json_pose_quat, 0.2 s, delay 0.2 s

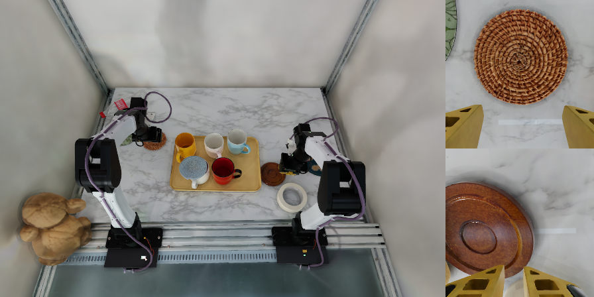R 246 -278 46, 1 19 -98, -12 -98 -19, 14. L 398 291 68, 30 0 -95, -4 -100 -1, 60. Camera -189 -13 951, 52 -1 -85, -1 -100 0
{"right": {"position": [0.246, -0.278, 0.046], "rotation": [0.094, -0.994, 0.059, -0.001], "gripper": 0.014}, "left": {"position": [0.398, 0.291, 0.068], "rotation": [0.003, -0.988, 0.019, -0.151], "gripper": 0.060}}

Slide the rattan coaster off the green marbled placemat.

{"right": {"position": [0.251, -0.276, 0.026], "rotation": [0.085, -0.996, 0.039, 0.001], "gripper": 0.040}, "left": {"position": [0.396, 0.291, 0.067], "rotation": [0.001, -0.989, 0.018, -0.150], "gripper": 0.059}}
